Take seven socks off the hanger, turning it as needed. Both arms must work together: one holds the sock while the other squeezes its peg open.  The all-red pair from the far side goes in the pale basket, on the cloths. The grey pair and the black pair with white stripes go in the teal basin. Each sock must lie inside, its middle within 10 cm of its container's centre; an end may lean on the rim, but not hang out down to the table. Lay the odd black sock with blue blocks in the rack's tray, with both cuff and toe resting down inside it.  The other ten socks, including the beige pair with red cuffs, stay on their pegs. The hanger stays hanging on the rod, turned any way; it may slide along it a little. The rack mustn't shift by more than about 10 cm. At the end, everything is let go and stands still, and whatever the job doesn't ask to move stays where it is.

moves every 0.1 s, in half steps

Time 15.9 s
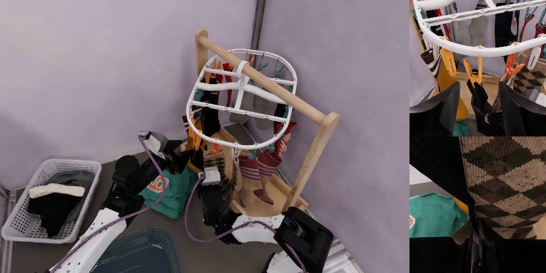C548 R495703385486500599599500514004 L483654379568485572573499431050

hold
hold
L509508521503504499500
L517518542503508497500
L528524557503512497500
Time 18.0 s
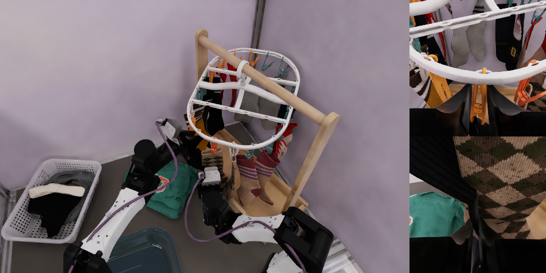C548 R495704386487501599599499513004 L493658395574481565566499425017

R498496499 L497504507498494499492
R496496498 L497504507498494499492
R498496499 L497504507498494499490
R498496499 L497504507498494499490
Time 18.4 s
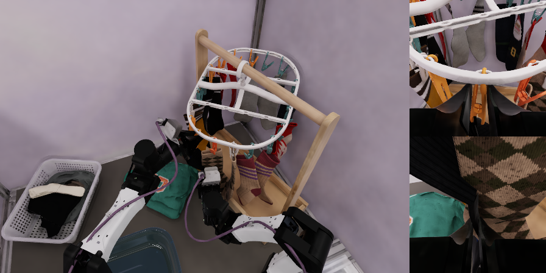C548 R495704386487501599599499513004 L493658395574481565566500425017

R498496499 L498504506498494499490
R498496499 L498504506498494499490
R498496499 L498504506
L498504504
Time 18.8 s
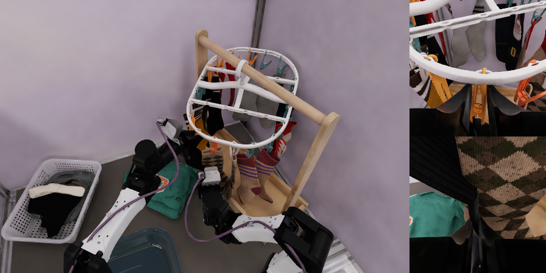C548 R495704386487501599599499513004 L493658395572481566568500426017

R498496499 L498504504
L499504502
hold
hold
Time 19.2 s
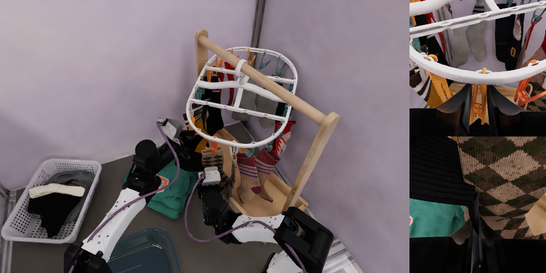C548 R495704386487501599599499513004 L493658395572481567568500427017

hold
hold
hold
hold
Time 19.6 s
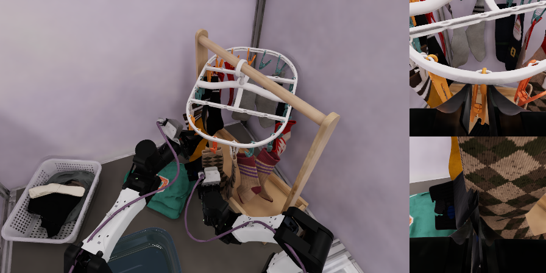C548 R495704386486501599599499514004 L493658395572481567568500427017

hold
hold
hold
R501502481493498495497
R502506464485496489497
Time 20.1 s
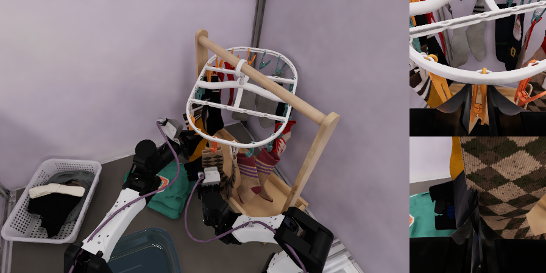C548 R494704385485502599599498515004 L493658395572481567568500427017

R505510448478494484497
R511514444473496482497
R515524439467494480497 L498494499498500499514
R515530433462490477497 L496484498498500499513
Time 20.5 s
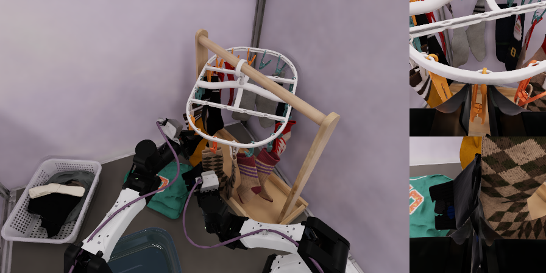C548 R494703375479512597597494522004 L493658396570482569569498428024

R520534426455486477497 L497476497500500500532
R522534422454482476497 L504462486506508502521
R522540422452480475497 L508462482507510503515
R520546422451476473497 L509460478509514504500
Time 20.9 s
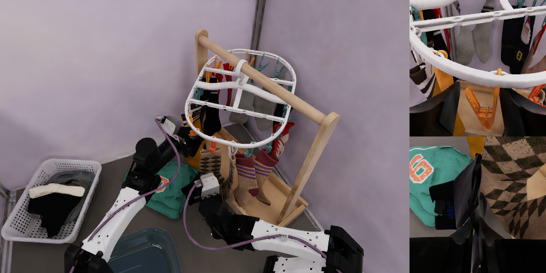C548 R495705365470531590594491534004 L491658398567484572572495431050

R516552435455472468497 L512466477511514505500
R512550451460470466497 L512468477512514503500
R509546463465468466497 L514468478514514504500
R508540471467466465497 L514468478514514504500
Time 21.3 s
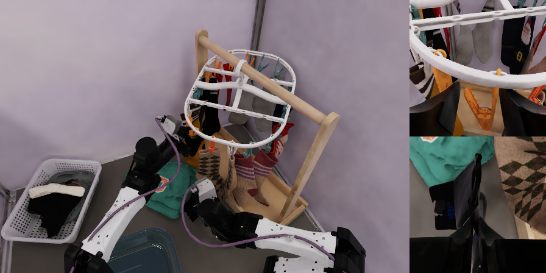C548 R494711357462550578586487550004 L491658398568485572572494431050

R506538476470464463497 L514468478512514503500
R503538477472464462497 L511470479512512503500
R503542473470464463497 L510472482511510500500
R503544471466464466497 L505478489509506499500
